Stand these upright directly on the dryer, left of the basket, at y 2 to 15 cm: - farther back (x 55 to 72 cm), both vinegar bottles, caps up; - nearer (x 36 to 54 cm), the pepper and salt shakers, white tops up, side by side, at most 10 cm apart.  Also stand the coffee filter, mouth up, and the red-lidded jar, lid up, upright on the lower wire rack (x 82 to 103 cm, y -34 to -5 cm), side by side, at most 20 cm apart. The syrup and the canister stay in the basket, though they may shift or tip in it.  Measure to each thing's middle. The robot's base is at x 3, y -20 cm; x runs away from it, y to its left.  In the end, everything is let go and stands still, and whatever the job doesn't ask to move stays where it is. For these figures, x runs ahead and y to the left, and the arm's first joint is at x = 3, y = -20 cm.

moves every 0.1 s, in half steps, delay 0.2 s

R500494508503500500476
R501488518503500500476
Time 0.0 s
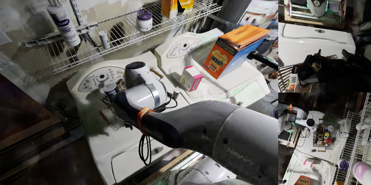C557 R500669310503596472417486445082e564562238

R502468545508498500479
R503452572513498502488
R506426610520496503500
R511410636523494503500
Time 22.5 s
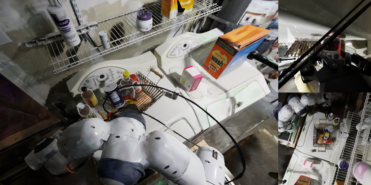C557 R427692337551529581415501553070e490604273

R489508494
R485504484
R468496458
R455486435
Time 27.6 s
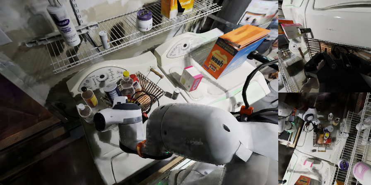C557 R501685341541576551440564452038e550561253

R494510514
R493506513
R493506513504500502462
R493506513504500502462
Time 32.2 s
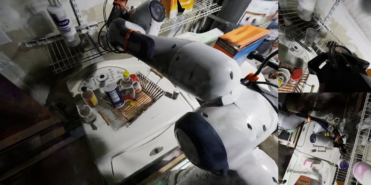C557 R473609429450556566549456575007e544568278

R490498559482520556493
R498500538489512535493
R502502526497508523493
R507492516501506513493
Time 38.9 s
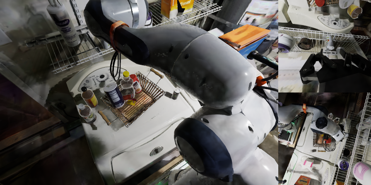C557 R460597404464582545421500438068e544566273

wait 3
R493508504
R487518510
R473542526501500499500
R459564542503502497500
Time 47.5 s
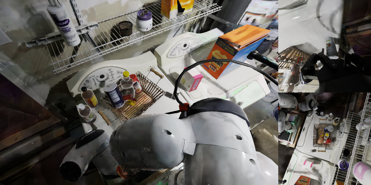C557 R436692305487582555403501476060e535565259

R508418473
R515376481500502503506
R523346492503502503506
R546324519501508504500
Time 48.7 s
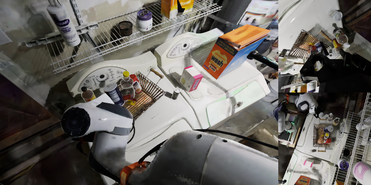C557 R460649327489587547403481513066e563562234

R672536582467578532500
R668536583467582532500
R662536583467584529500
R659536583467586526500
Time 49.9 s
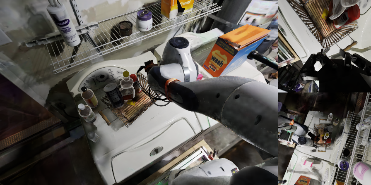C557 R539663371498599516493484599066e561561249

R613540508474570505500
R574528490480550505500
R543518481486536505500
R513506482491522505500
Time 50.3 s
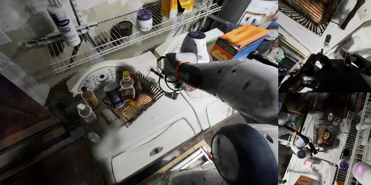C557 R561669376501600504528496596066e560562260

R493500484493514507500
R488498487494510506500
R485498487496508507500
R485498490496506507500
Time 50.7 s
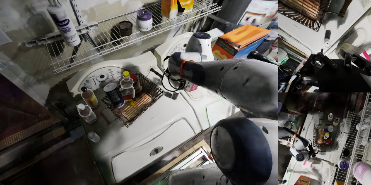C557 R564670375502600502535497594066e560562261

R485498490496506507500
R488498490497504506500
R492496494
R493498496
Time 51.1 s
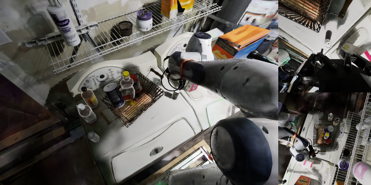C557 R563670374500600501537499593066e560562261

R496498498
R497498497
hold
hold
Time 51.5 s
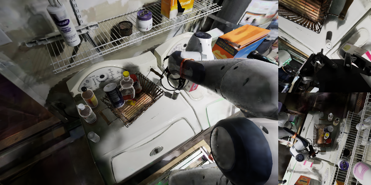C557 R562670374499600500537500593066e560562261

hold
hold
hold
hold
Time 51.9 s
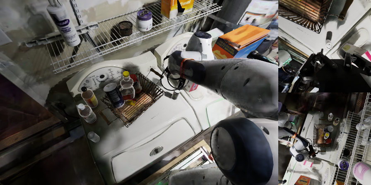C557 R562670374499600501537500593066e560562261

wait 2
R500512497
R499524499
R499556499
R497584503
R497602508
R498608513
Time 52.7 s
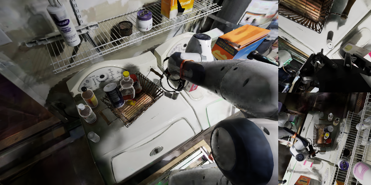C557 R562674372498600500537501593066e560562262

R500592514
R501574516
R502546517
R502526517
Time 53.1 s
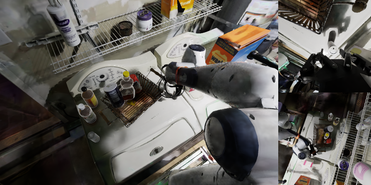C557 R562687371499600499538502592066e559563267

R502512517
R501508516
R503508514504496502460
R503508511503496500460
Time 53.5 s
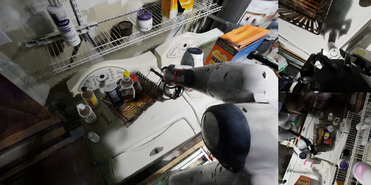C557 R562689372499600499539501592066e559564270

R501510507503498500460
R501508504500500500460
R500504503500500500460
R500504500500500500460
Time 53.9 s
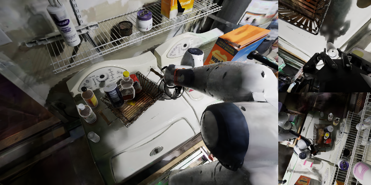C557 R562690373499600501537500593040e559564270

R500504500500500500460
R500504500500500500460
hold
hold
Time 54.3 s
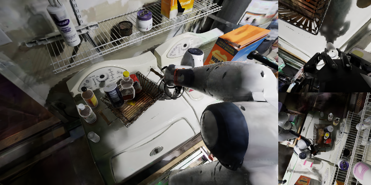C557 R562690373498600501537500593040e559564269

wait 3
R500490500
R500478500
R499450496500498500490
R495424491500496500490
R480398461500478500490
R465380431499462499490
R437370391500438497490
R417368358502420496490
R395378338502402496490
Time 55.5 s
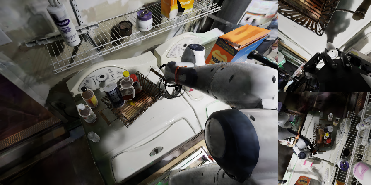C557 R557680370497600501523500597040e560562261

R382390330503392494490
R372406334504386496490
R369422343506382494490
R368436353504378493490
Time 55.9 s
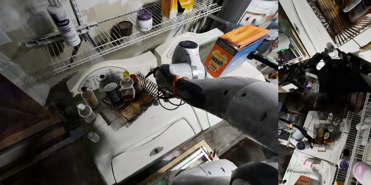C557 R537666351496600499471499596040e565562242

R367444361504378493490
R366450368504378493490
R363452374503378494490
R361460375502380496490
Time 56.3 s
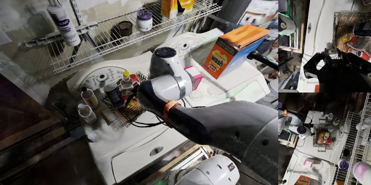C557 R512659332497600500420498560040e571564231

R359468378502380496490
R361486384500386494490
R360502391500392494490
R361542409500408494490
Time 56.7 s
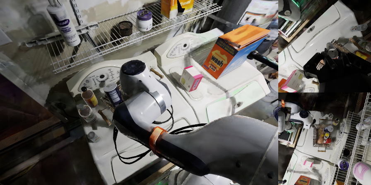C557 R489657313497600500400497502040e574564232

R360574426502424496490
R372604453500448494490
R385620472499466496490
R412612492499482496490
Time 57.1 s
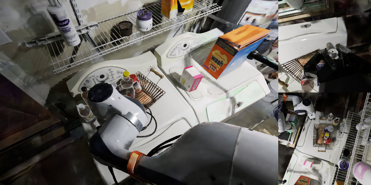C557 R468666298498600500409498460040e567562240

R433598503499492496490
R457566508
R473540509
R484510510
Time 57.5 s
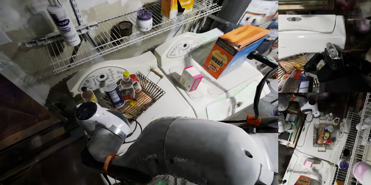C557 R458685295499600498412499453040e552561250

R490490510
R494480508
R496476510506500500490
R497476508506500500490
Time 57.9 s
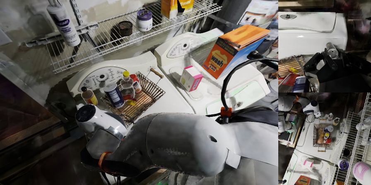C557 R456690296500600497412498453040e547562253

R497476508506500500490
R501478507
R506482506
R508488503
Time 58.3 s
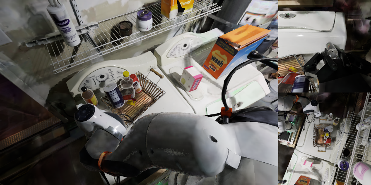C557 R455688296499600498412498452040e547562253

R511494500
R510498499
R507500499
R504502499
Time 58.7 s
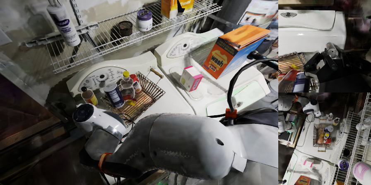C557 R455686297499600500412499453040e548561252

R504504499
hold
hold
R500512500
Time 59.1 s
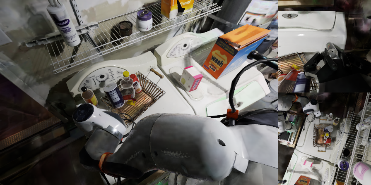C557 R456687297500600500412500453040e548561252

R500522500499500499490
R499530501
R494534503
R491530503497500500520
R487524504499500501520
R486516505500500503520
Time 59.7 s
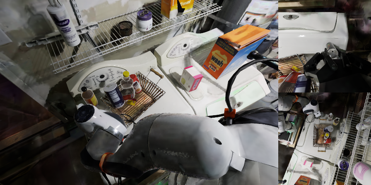C557 R457689296502600499412501453040e547562252

R484510507501500504513
R484496507501500504505
R484484507
R487452504
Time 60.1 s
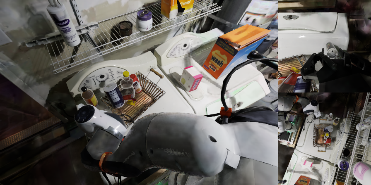C557 R457690296502600498412501453060e547562253

R490418504
R511382514499500501516
R529356525499498501516
R555344552497492506513
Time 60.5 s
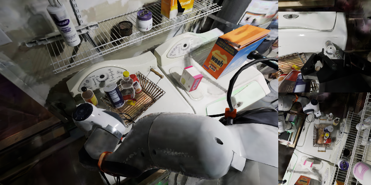C557 R456683298501600499412501453062e550561251

R575342575493486510500
R588364604488474517500
R592386625485466522500
R587422641484456529500
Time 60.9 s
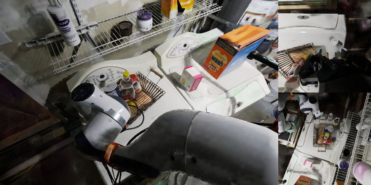C557 R465661309499600500413499450075e561561245

R580450653485450534500
R571474661485444536500
R567486668488442539500
R560492675491440539500
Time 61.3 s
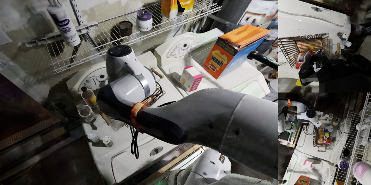C557 R481650331485599494427485433075e566561247

R557496684495440541500
R551500692499440542500
R546506699502438545500
R531522706507436548500
